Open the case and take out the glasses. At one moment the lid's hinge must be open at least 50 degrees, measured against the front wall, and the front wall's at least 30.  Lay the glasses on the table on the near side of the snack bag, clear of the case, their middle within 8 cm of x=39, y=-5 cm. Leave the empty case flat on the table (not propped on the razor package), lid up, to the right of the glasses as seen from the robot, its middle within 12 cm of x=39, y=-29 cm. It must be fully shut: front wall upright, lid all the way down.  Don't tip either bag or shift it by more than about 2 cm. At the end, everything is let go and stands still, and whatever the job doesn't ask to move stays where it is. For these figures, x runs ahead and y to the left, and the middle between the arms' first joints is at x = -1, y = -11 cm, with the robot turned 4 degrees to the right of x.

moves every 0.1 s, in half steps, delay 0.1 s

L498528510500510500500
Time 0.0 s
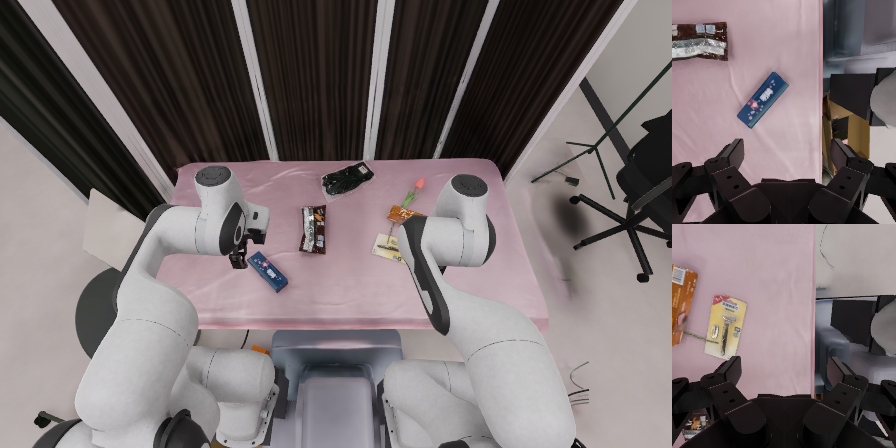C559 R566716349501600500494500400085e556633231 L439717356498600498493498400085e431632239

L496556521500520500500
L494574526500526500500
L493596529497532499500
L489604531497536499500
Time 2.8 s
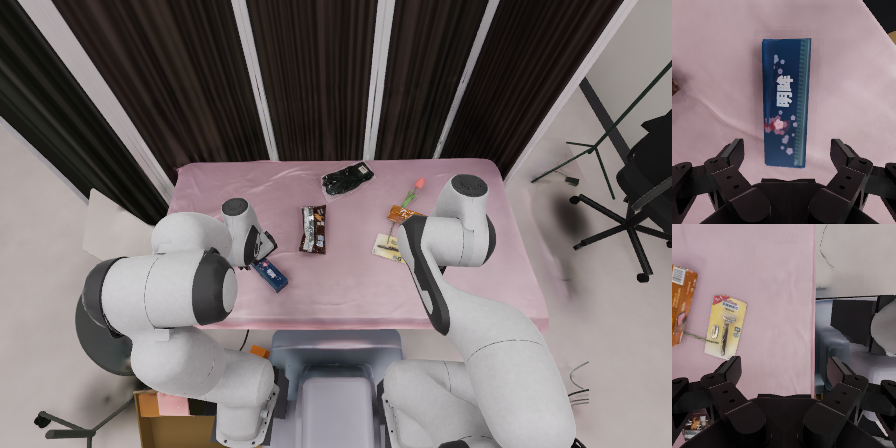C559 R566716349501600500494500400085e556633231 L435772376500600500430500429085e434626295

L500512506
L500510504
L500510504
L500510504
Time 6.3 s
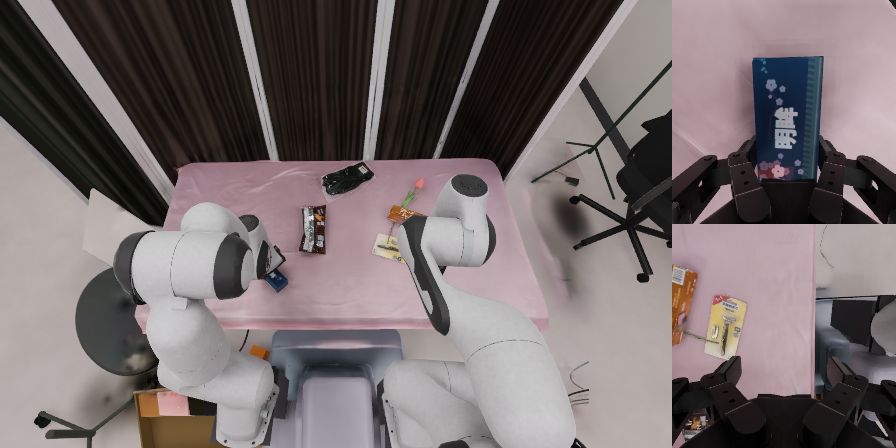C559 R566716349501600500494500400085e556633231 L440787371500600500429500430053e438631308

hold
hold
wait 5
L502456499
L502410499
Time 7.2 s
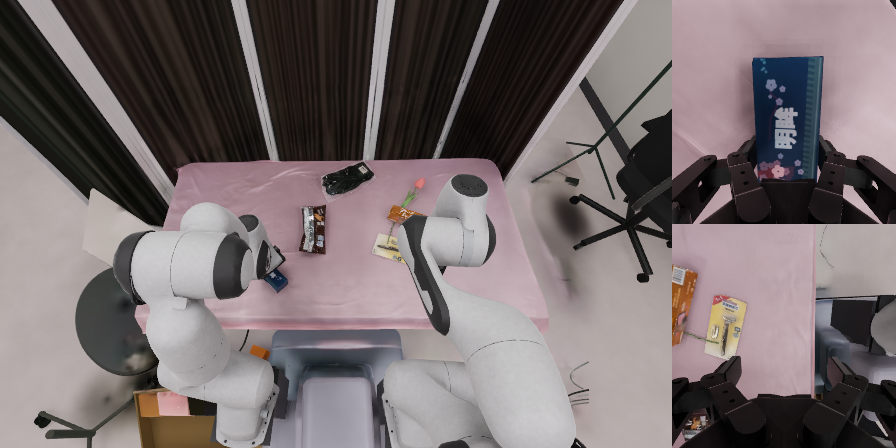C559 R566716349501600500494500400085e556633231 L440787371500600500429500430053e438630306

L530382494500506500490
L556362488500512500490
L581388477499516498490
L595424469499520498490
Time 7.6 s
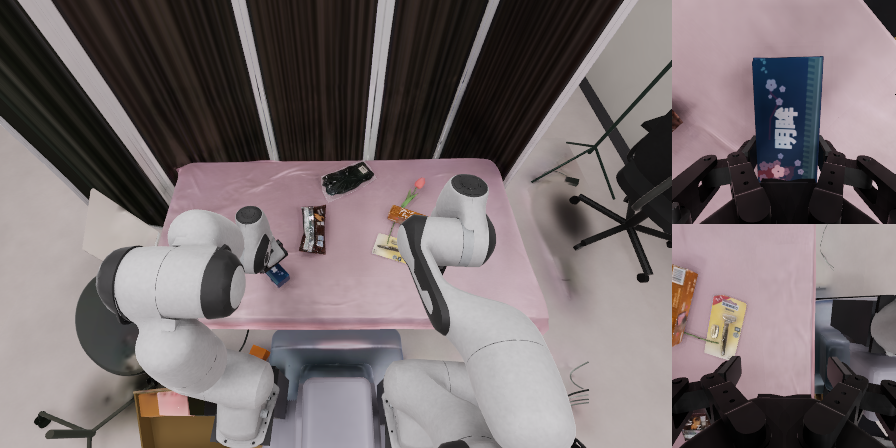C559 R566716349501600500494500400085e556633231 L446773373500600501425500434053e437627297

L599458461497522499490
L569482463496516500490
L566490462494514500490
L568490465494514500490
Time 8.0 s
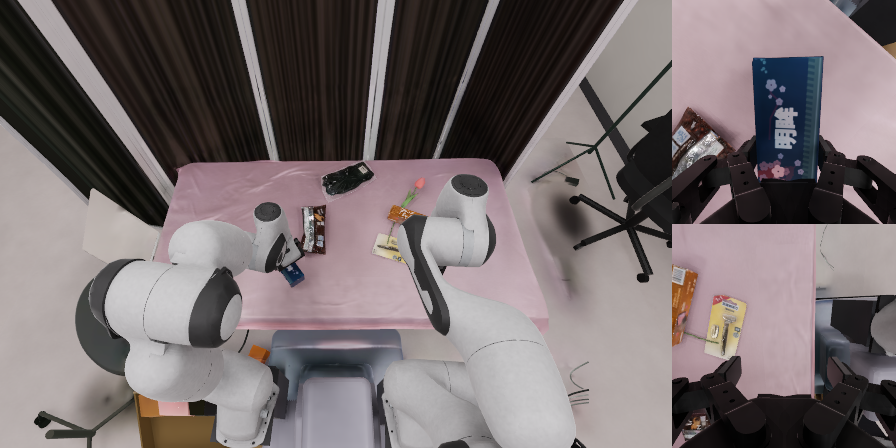C559 R566716349501600500494500400085e556633231 L460769370500600502418501443053e438625290

L579488467496516500490
L565488473496512500490
L570488475496514500490
L574488480496514500490
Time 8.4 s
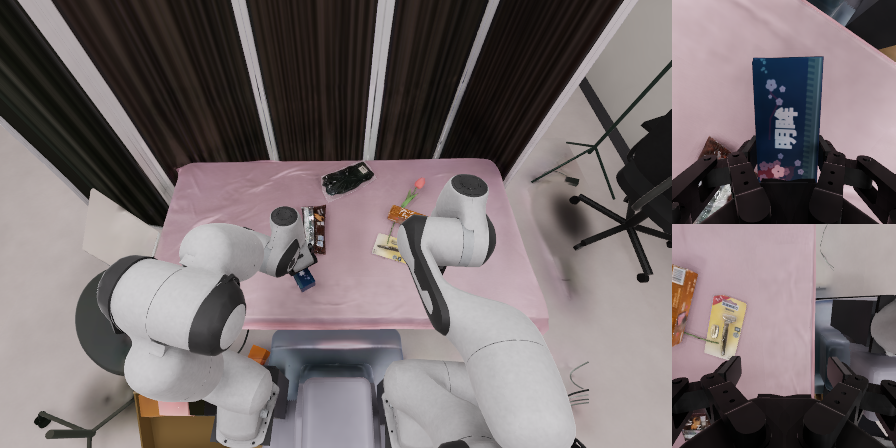C559 R566716349501600500494500400085e556633231 L471769367500600502412501452053e440625290

L585488480496516500490
L567490485494512500490
L573492483494512500490
L576494484494514500490
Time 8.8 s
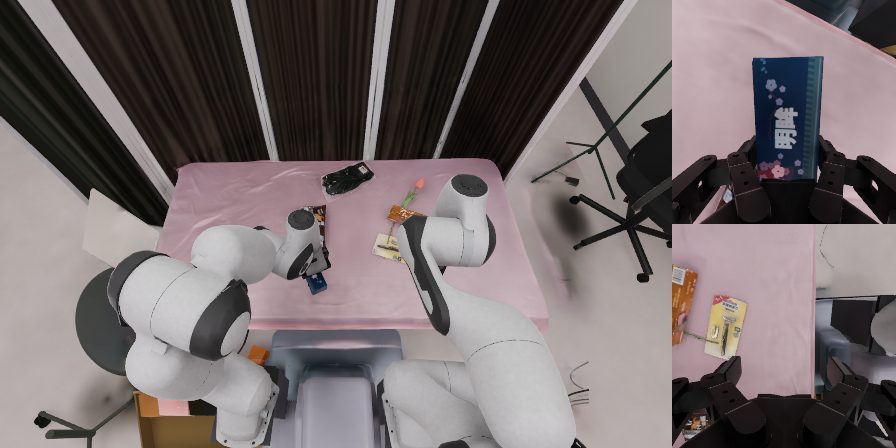C559 R566716349501600500494500400085e556633231 L482769365500600502408501460053e442626291

L586494482494516500490
L567494483494512500490
L571496484494512502490
L574498485494514502490
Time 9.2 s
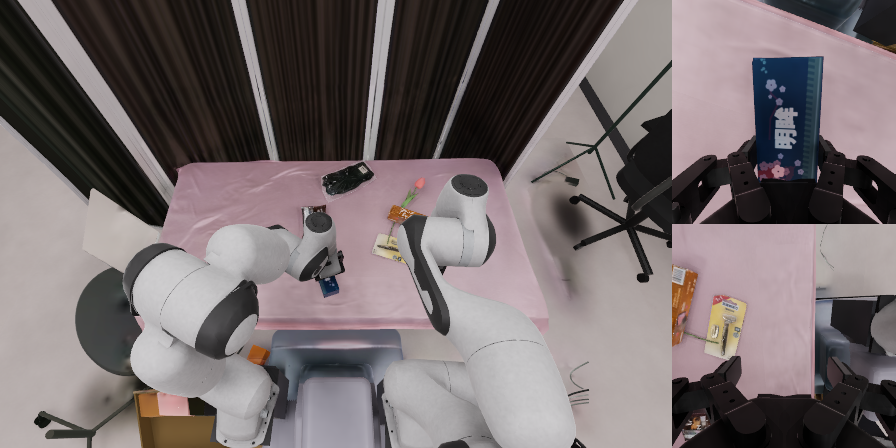C559 R566716349501600500494500400085e556633231 L494770363501600502405501469053e446627293

L585498485494516502490
L564496488494512502490
L568496487495514504490
L569498489495516504490
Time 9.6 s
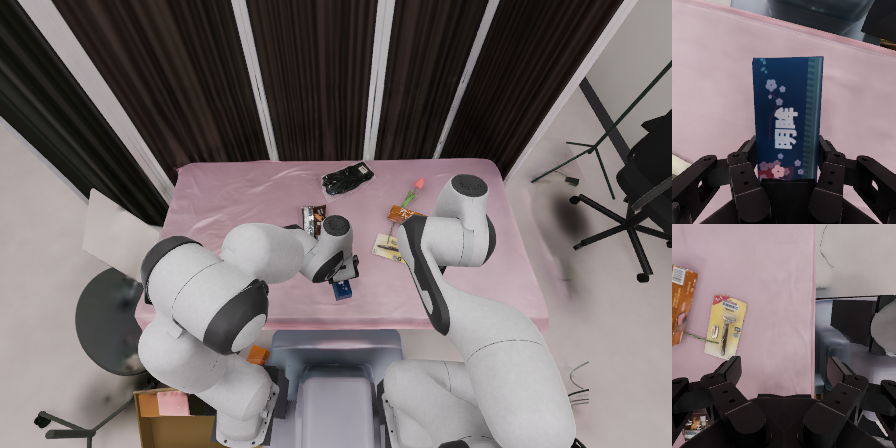C559 R566716349501600500494500400085e556633231 L506770360502600502402502478053e450628296

L580498489495518504490
L562496492496514506490
L566498492496516506490
L569502493498518505490
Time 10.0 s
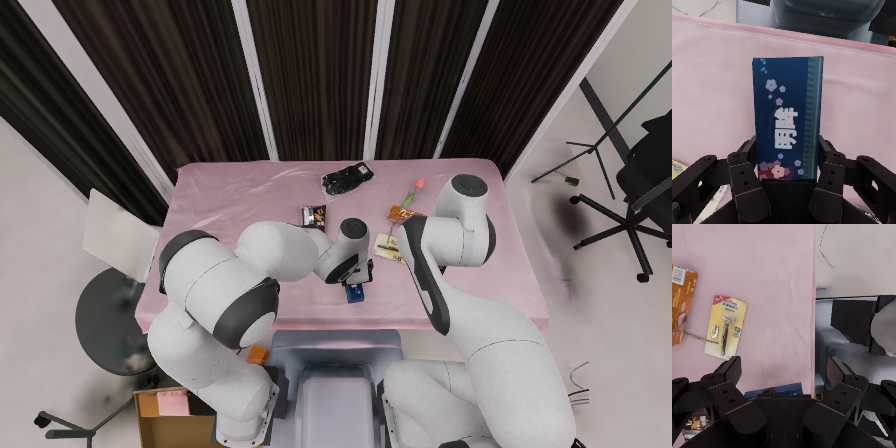C559 R566716349501600500494500400085e556633231 L519771357502600501401502488053e455630299

L579504493498522505490
L560502494498518505490
L553522498498514505490
L543542500499510507490
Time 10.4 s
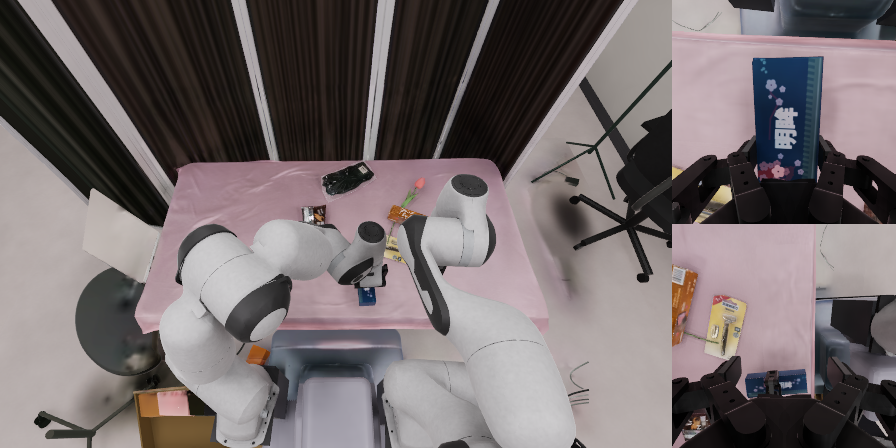C559 R566716349501600500494500400085e556633231 L529773355503600501400503497053e459633303

L529542503499506507490
L520554507
L511560511
L502550516
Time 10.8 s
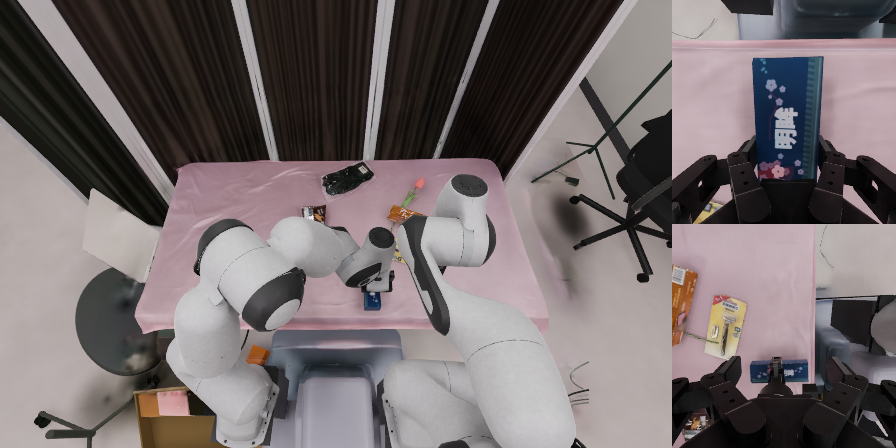C559 R566716349501600500494500400085e556633231 L532782354501600499400501501053e464637308

L499538518
L497518519
L499502518
L497500519505498502527
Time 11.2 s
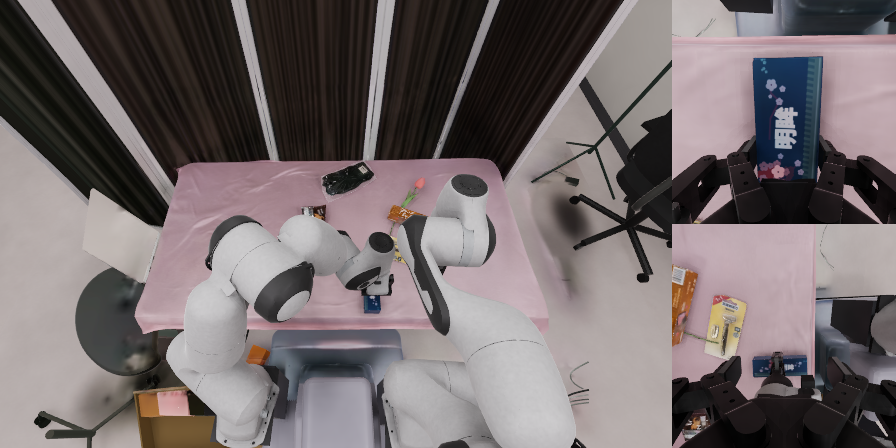C559 R566716349501600500494500400085e556633231 L532786353501600498400501501053e467640311

L498500520505498502527
L497498519505498502527
L496498517503498501520
L496496512503498501512
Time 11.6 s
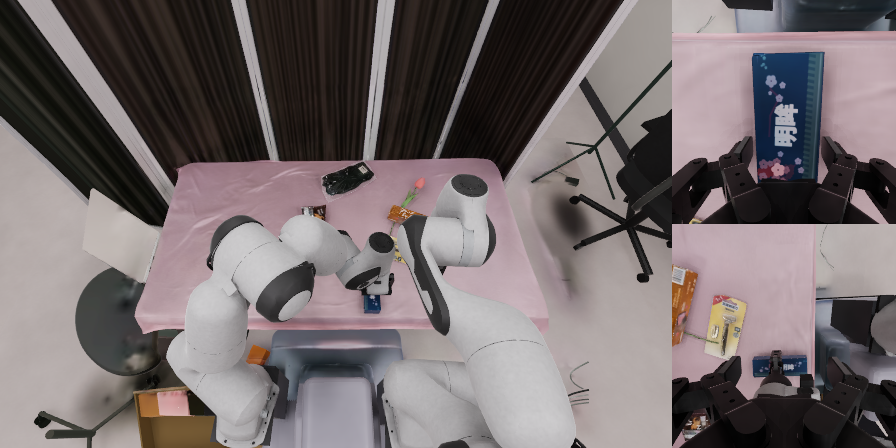C559 R566716349501600500494500400085e556633231 L532787355500600499400500500076e467640311

L499494507
L499494503
L499496498
L499496498
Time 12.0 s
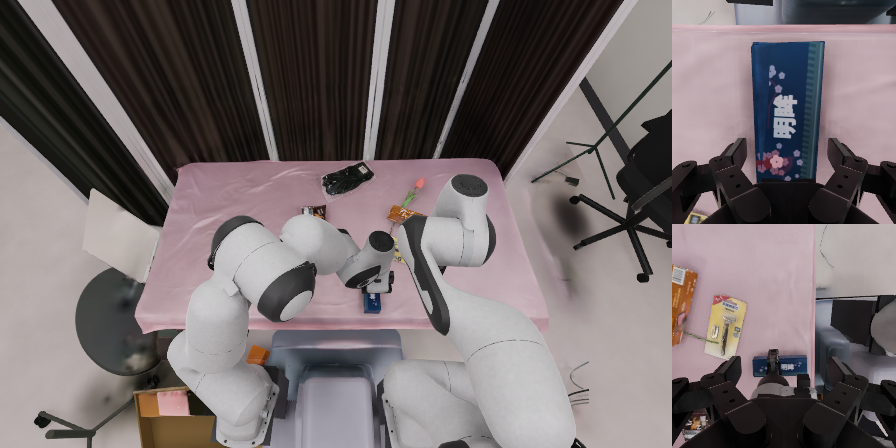C559 R566716349501600500494500400085e556633231 L533787356500600500400500500080e467640311

L497496499
L497496499
L496496500
L497496499
L497476497
L497456497
L498440496500500485500
L500430494498500468500
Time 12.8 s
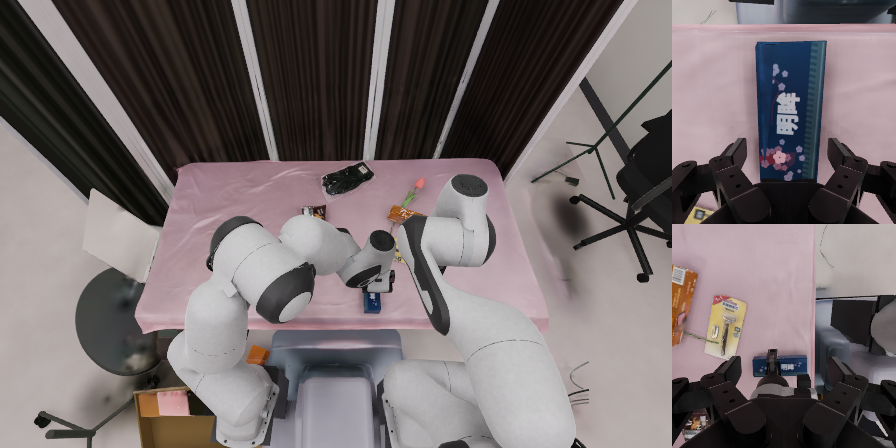C559 R566716349501600500494500400085e556633231 L534784357502600501400502499080e465639310

L506440489496502454493
L505454491499502446493
L501478493501504450489
L499496492501504456493
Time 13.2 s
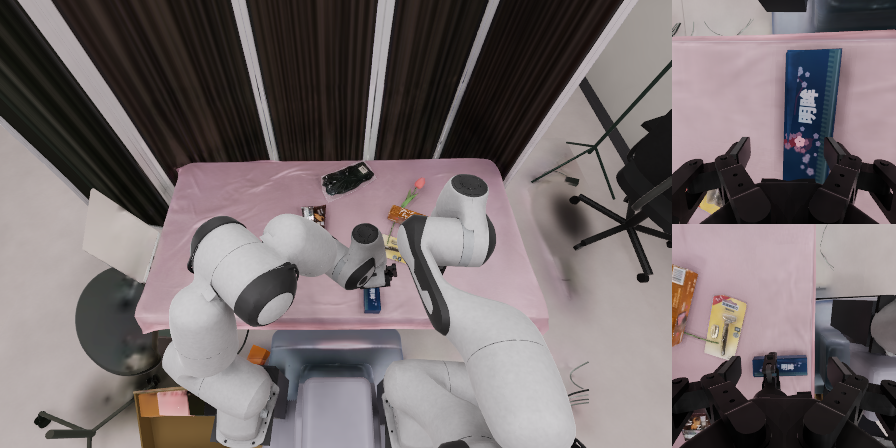C559 R566716349501600500494500400085e556633231 L538775357526596499404526498070e458636310

L501508493504504462500
L505512496501502471500
L506514498501502482500
L506512498500502489500
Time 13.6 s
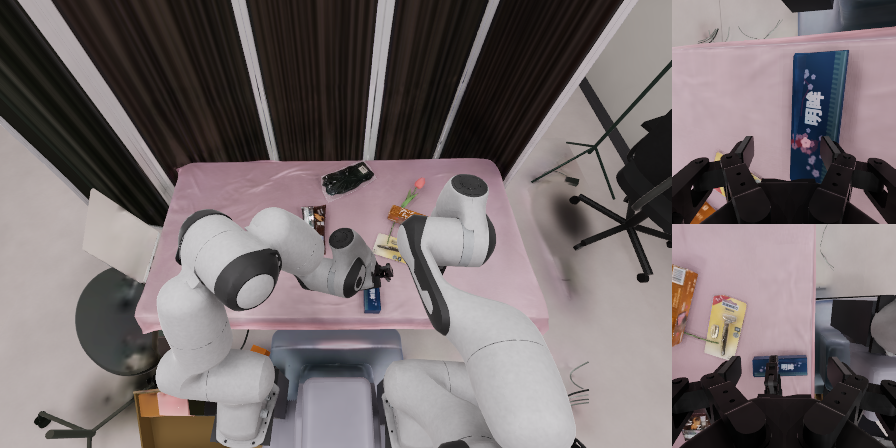C559 R566716349501600500494500400085e556633231 L538775356541591500409541499066e452637315

L506508498501502493500
L505504496
L503502497
hold
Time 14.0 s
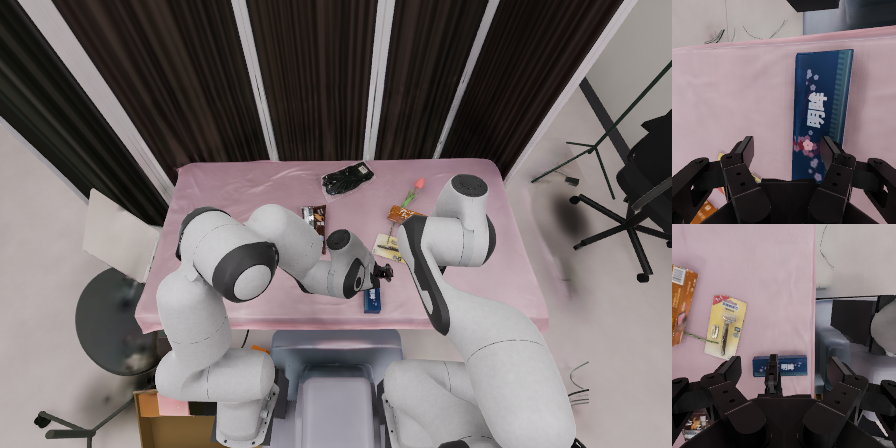C559 R566716349501600500494500400085e556633231 L539775356543590500410543499066e450638318

L496504500
L496504500
L496504500
hold
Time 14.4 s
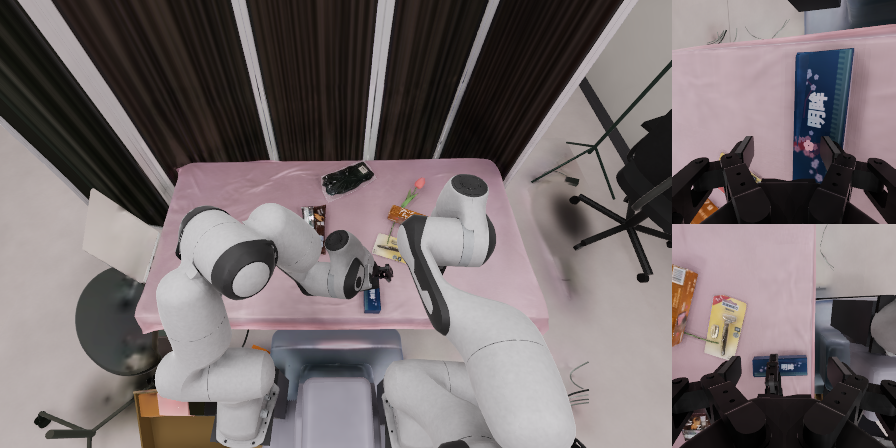C559 R566716349501600500494500400085e556633231 L539776356543590500410543500066e450638319

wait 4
L503506501
L507512501500502500500
L504520500
L503526501
L503528503
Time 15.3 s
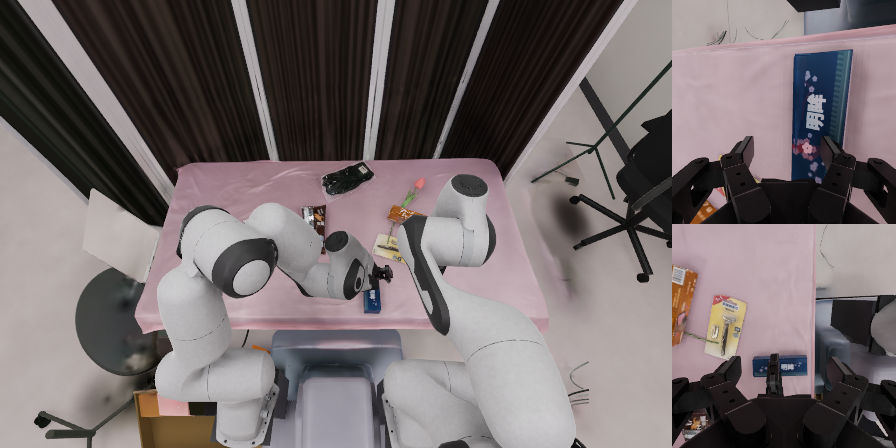C559 R566716349501600500494500400085e556633231 L539777355543590500410543500066e450639320

L502528504
L502524504
L502520504
L495516504
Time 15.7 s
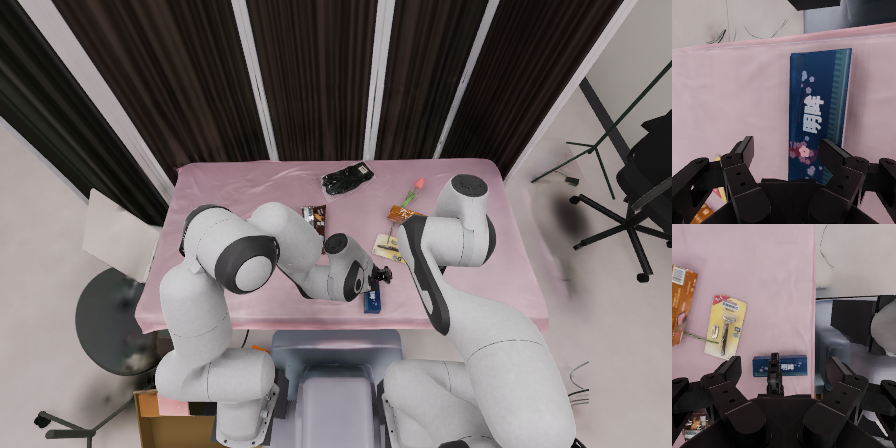C559 R566716349501600500494500400085e556633231 L538779355544590501410544500066e450640322

L488514503
L480512504
L471512503
L465510504
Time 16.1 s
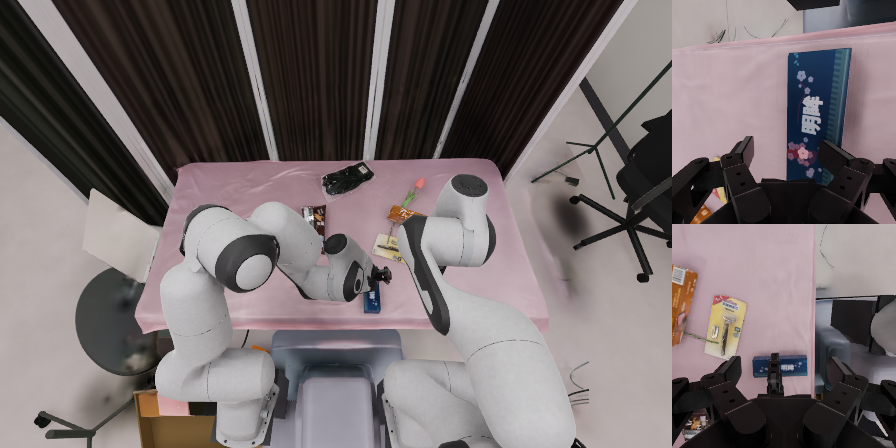C559 R566716349501600500494500400085e556633231 L537779355544590500410544500066e449641322

L465510504
L465510504
L468508502
L470508501
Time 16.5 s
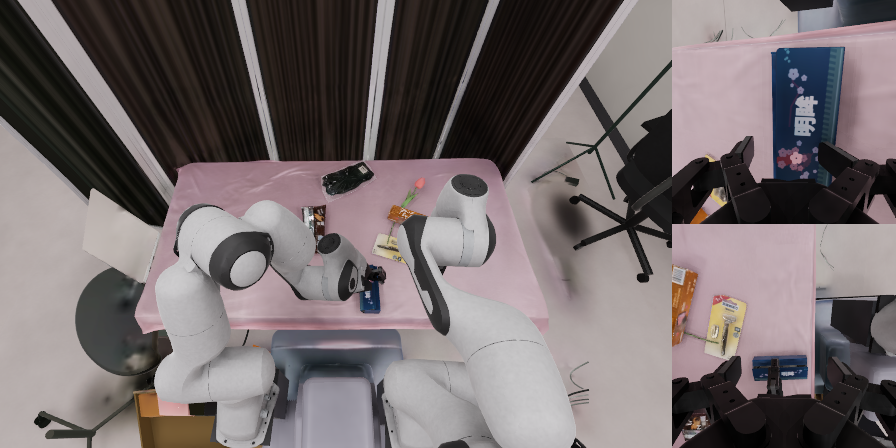C559 R566716349501600500494500400085e556633231 L532780356543590500410543499066e447640323

L470510501
L470510500
L470512500
L465510499
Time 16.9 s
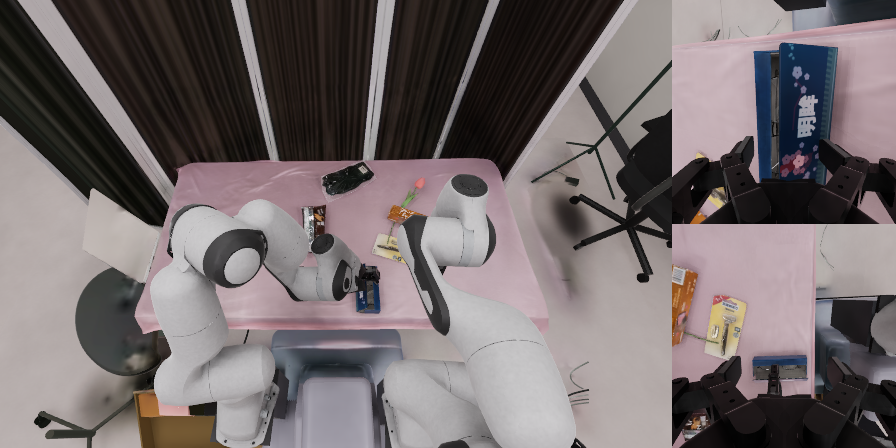C559 R566716349501600500494500400085e556633231 L527781356543590500410543499066e443640323

L462508498
L467506499
L469504498
L475502497
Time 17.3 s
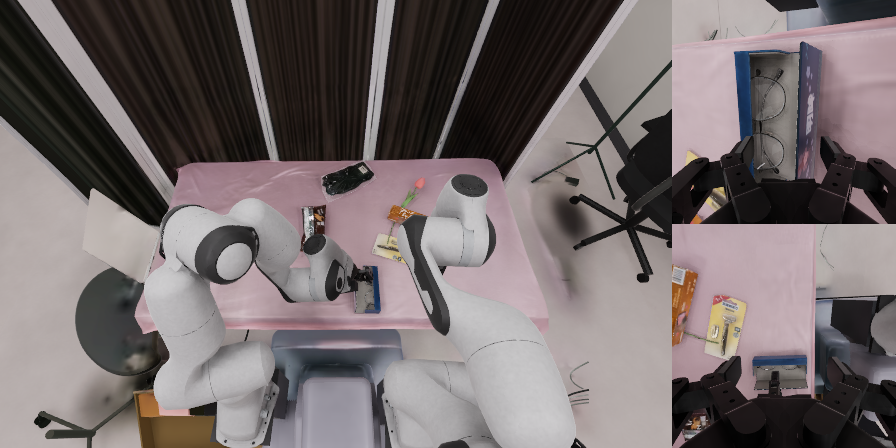C559 R566716349501600500494500400085e556633231 L522782356543590500410543499066e439640324

L480502498
L481500497
L481502497
L480502498
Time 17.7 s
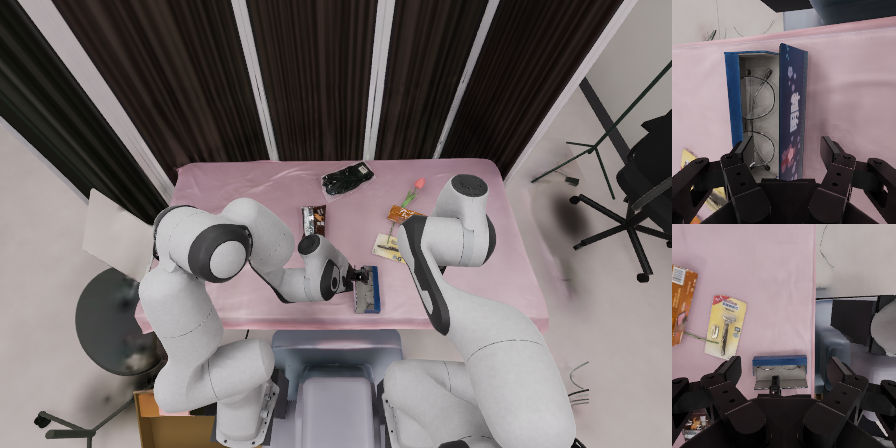C559 R566716349501600500494500400085e556633231 L519782356543590500410543499066e437640324

L484502498
L491502499
hold
hold
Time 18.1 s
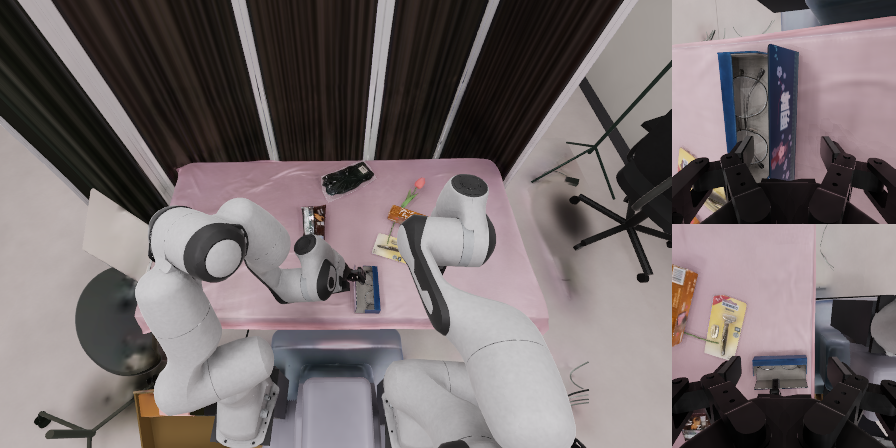C559 R566716349501600500494500400085e556633231 L517782356543590500410543499066e435640324

hold
hold
hold
hold
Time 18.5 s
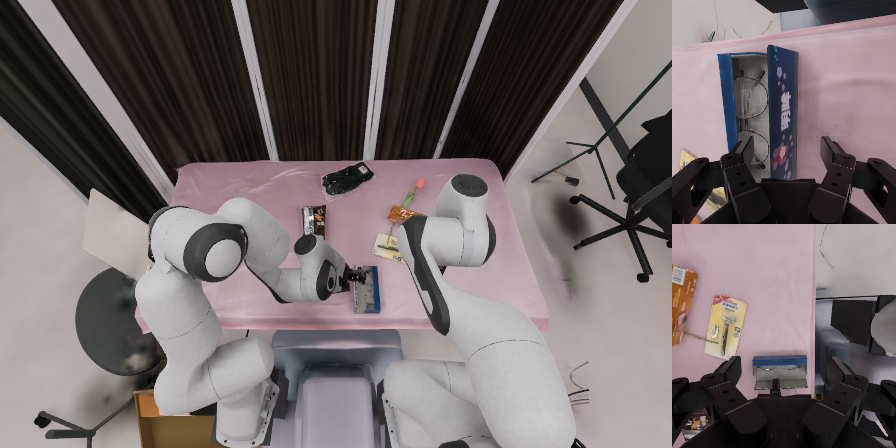C559 R566716349501600500494500400085e556633231 L517782356543590500410543501066e435640324

hold
hold
hold
hold
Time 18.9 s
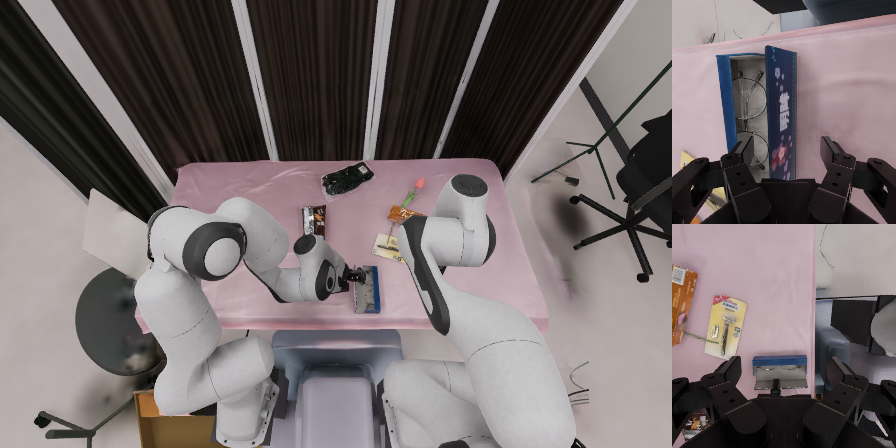C559 R566716349501600500494500400085e556633231 L517782356544590500410544501066e434640325

hold
hold
L481500501501502502500
L462502503
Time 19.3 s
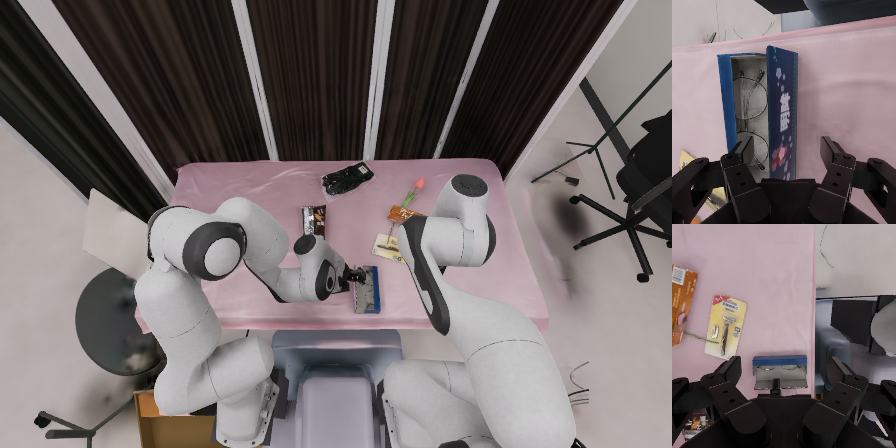C559 R566716349501600500494500400085e556633231 L517782356544590500410544501066e433640325

L451506503501502502494
L451508501500502500494
L461510499500504500482
L472510496500506500485
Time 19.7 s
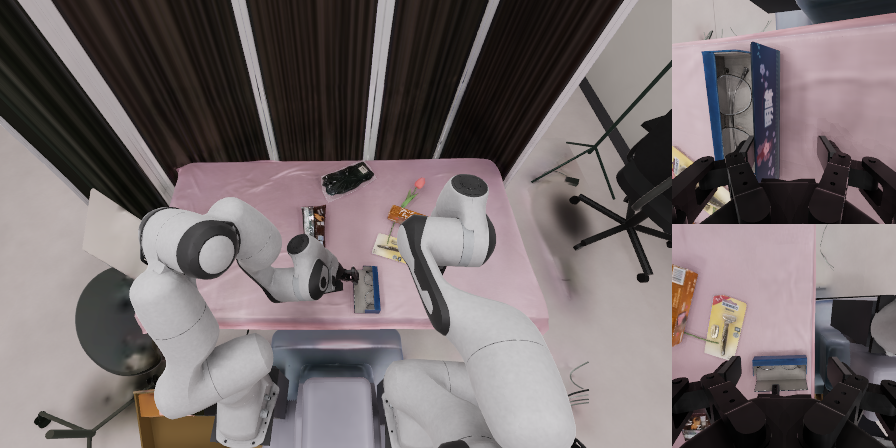C559 R566716349501600500494500400085e556633231 L510784357543590500410543499052e430640325

L485508495502506499472
L492508497502506499480
L495506498502506499471
L496506500502506499477
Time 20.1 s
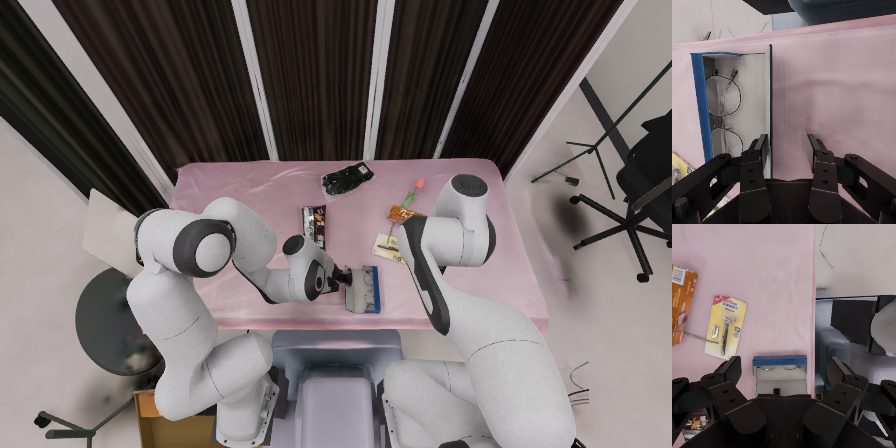C559 R566716349501600500494500400085e556633231 L509784356543590499410543499025e429641325

L496506502502506499486
L494506502502506499495
L494506502
L494506502
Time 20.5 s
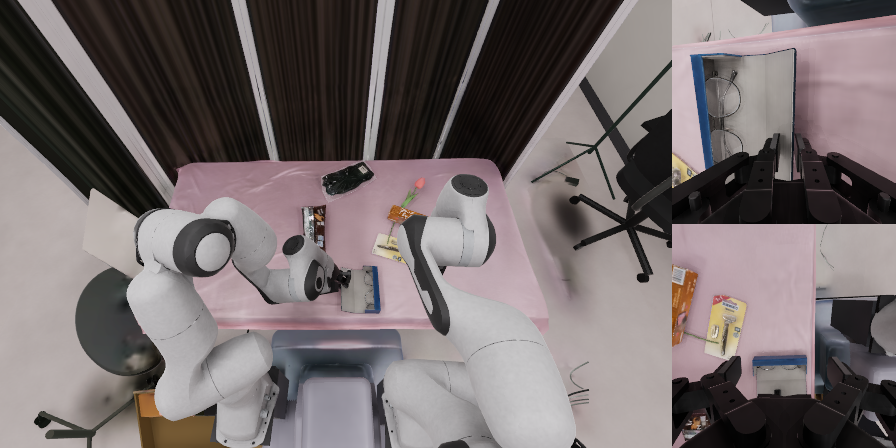C559 R566716349501600500494500400085e556633231 L508785356543590499410543500015e429641325

L499490503500498515500
L503472503499492529500
L515452505495482541510
L528432506495474550510
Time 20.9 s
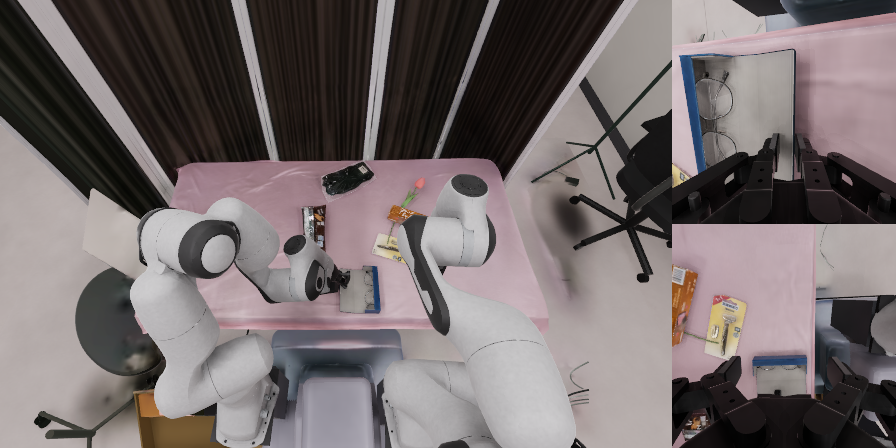C559 R566716349501600500494500400085e556633231 L507786356536593498407536499019e435638320

L541416509494462548517
L548404512499456544510
L554420489498450538530
L551446462499446533522
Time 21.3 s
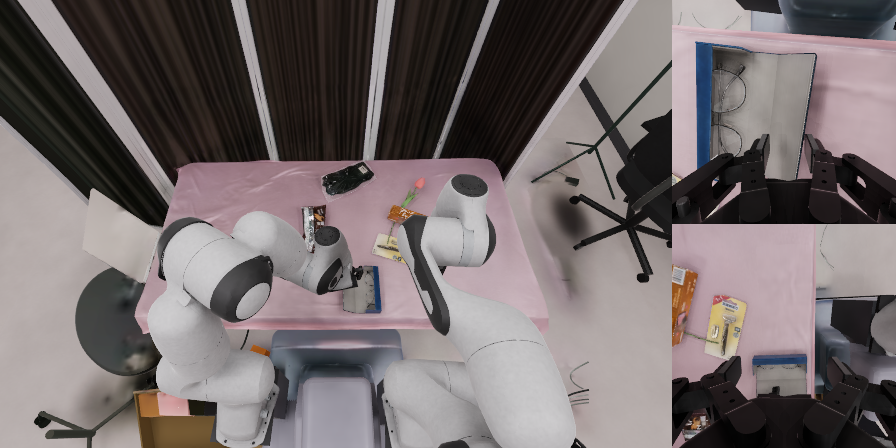C559 R566716349501600500494500400085e556633231 L514777356512599499403512480040e450631305

L536470461498458522522
L535482453497456519513
L536486455498452516505
L526484470499460513500
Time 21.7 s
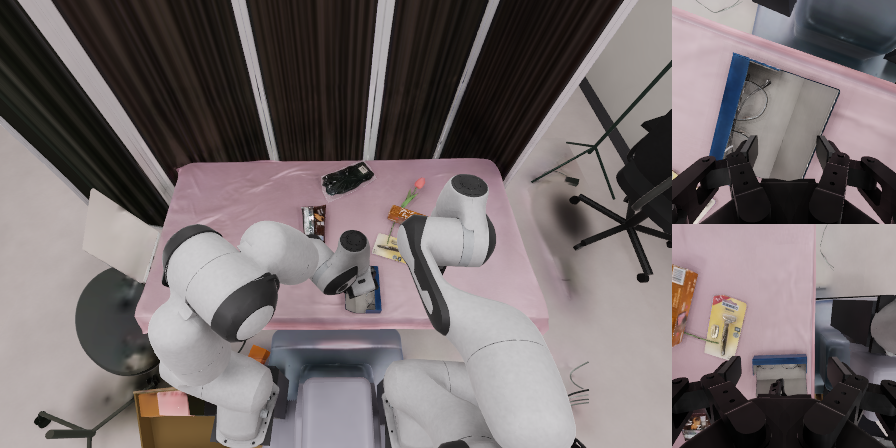C559 R566716349501600500494500400085e556633231 L519776349505600499407504463058e453630301

L527482476500456511500
L524482484499450509500
L516482491500424506500
L514482496500402504500
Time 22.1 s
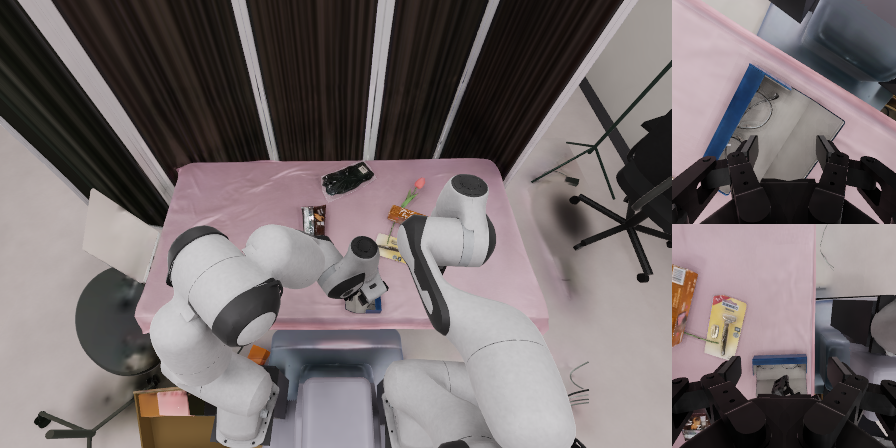C559 R566716349501600500494500400085e556633231 L521776345501600499422501437058e455630300

L511482500500386504500
L511482500500378504500
L513482499499378503500
L514482496499380503500
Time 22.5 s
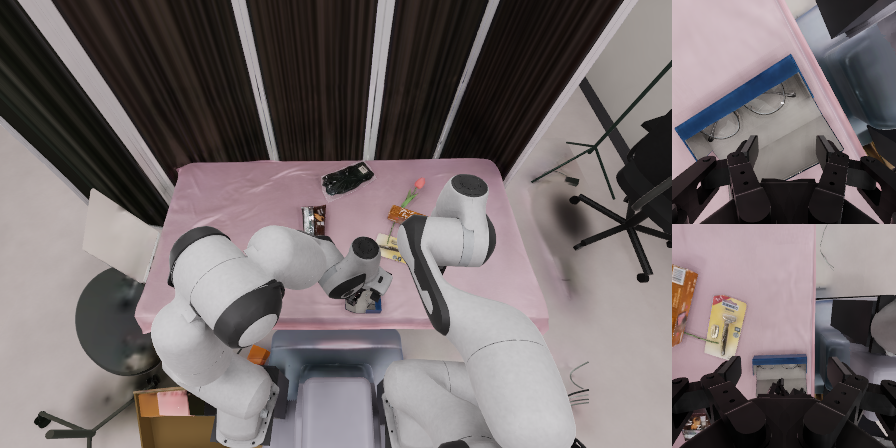C559 R566716349501600500494500400085e556633231 L521776346501600500462500408058e455630299

L514496496499414503500
L516506496499446503500
L516514496498472501500
L516512498500484500500
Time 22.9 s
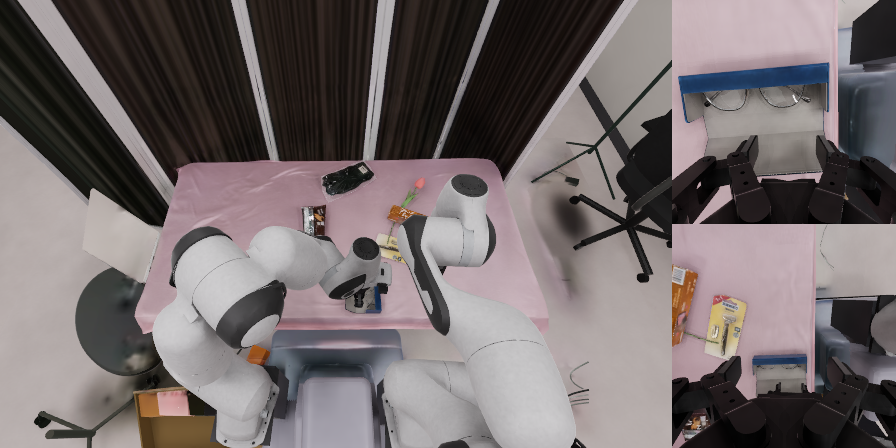C559 R566716349501600500494500400085e556633231 L520778345500600499494499400058e456631300

L520512501502490499500
L521510504502492499500
L523510503502494499500
L524510505504494498500
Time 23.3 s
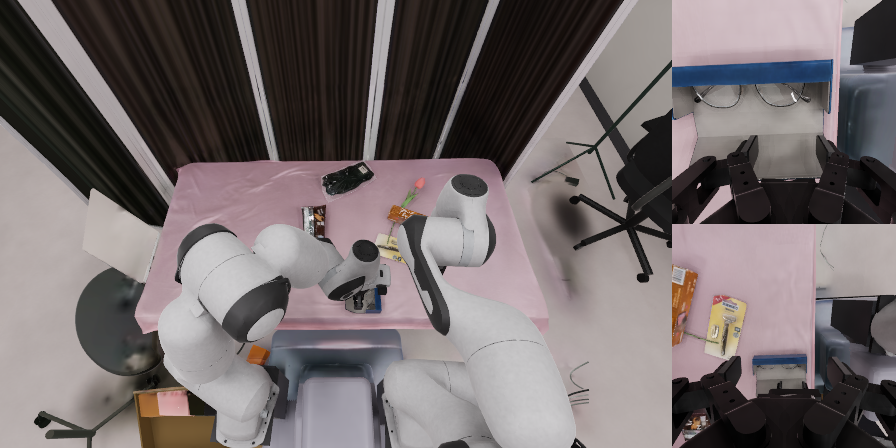C559 R566716349501600500494500400085e556633231 L519781345499600498496498400058e458632302

L524510505504494498500
L524508505504494498500
L523502503503494497500
L524496505503494497500
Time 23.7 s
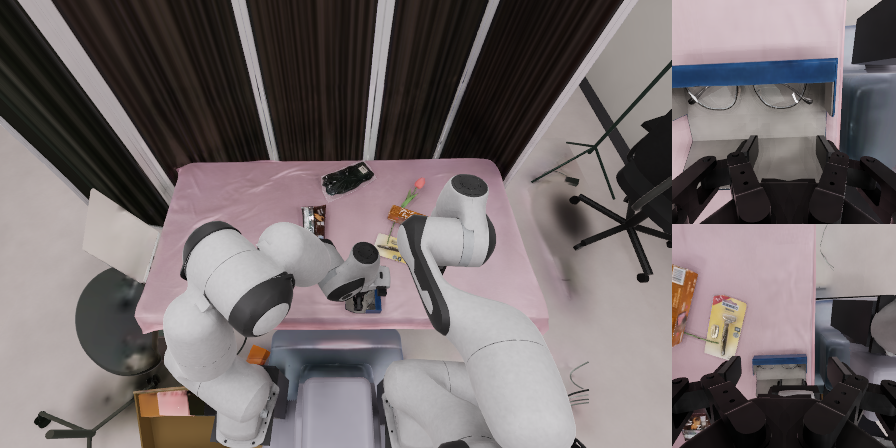C559 R566716349501600500494500400085e556633231 L519784345499600499496499400058e459633304

L524492505504494498500
L522490506504494498500
L522488506504494498500
L521488504502494499500
